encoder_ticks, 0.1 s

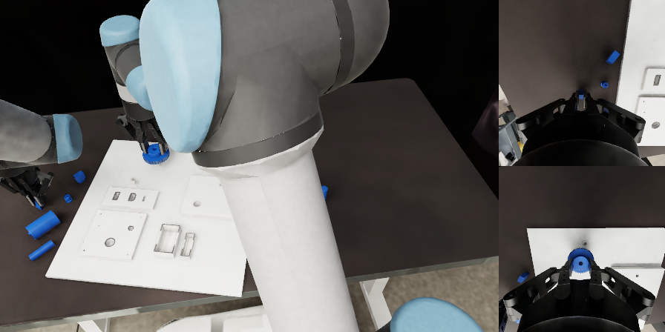R joints -158 -58 91 -124 -90 38, 554 121 70, 0 0 -100, -27 -96 0, 31. L joints -180 -73 123 -140 -90 14, 476 383 33, 0 0 -100, -25 -97 0, 9. Camera -127 -14 708, 67 -8 -74, -15 -99 -2
252,1388,3088,642,1022,2477,31,-3,1214,3450,453,1024,2212,9

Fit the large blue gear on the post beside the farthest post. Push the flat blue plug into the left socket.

252,1394,3091,635,1023,2478,0,-3,1214,3450,453,1024,2212,0
